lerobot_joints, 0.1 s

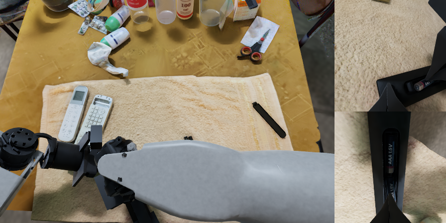R joints -52 -18 93 97 45 38 69, 359 156 42, -10 14 -99, -51 84 17, 0. L joints -5 42 -19 -97 10 24 68, 409 193 27, -3 -78 -63, -92 -23 32, 0. Camera 338 41 584, 35 6 -93, 5 -100 -5
{"right_j1.pos": -52.2, "right_j2.pos": -17.5, "right_j3.pos": 92.8, "right_j4.pos": 96.5, "right_j5.pos": 44.6, "right_j6.pos": 37.9, "right_j7.pos": 69.1, "right_grip.pos": 0, "left_j1.pos": -4.5, "left_j2.pos": 42.2, "left_j3.pos": -18.8, "left_j4.pos": -96.9, "left_j5.pos": 9.7, "left_j6.pos": 24.0, "left_j7.pos": 68.1, "left_grip.pos": 0}

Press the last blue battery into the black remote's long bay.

{"right_j1.pos": -53.4, "right_j2.pos": -16.6, "right_j3.pos": 92.2, "right_j4.pos": 96.3, "right_j5.pos": 43.1, "right_j6.pos": 38.4, "right_j7.pos": 70.0, "right_grip.pos": 0, "left_j1.pos": -4.8, "left_j2.pos": 42.2, "left_j3.pos": -19.3, "left_j4.pos": -96.6, "left_j5.pos": 8.8, "left_j6.pos": 24.6, "left_j7.pos": 67.2, "left_grip.pos": 0}
